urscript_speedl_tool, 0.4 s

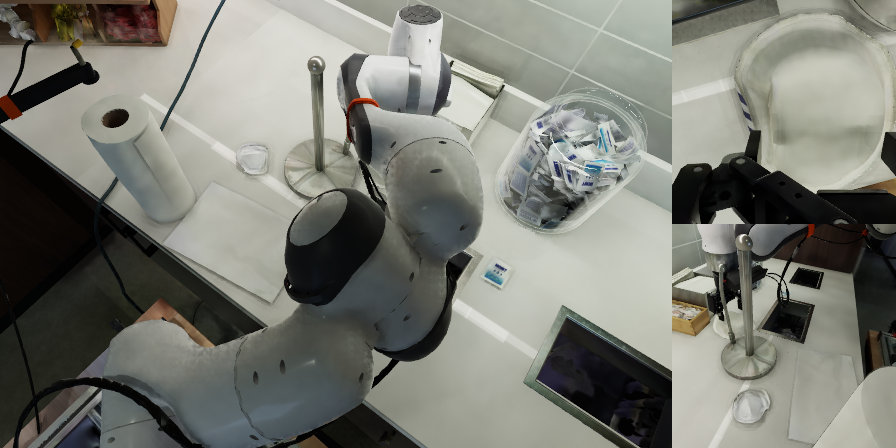R 145 804 607, 0 100 0, -60 0 80, 87. Camera 853, 1 89 46, 100 -1 0

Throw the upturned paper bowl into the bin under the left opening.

speedl(in_tool([0.001, 0.009, 0.025, 0.00, 0.00, -0.03]), a=5)
rq_move(1)
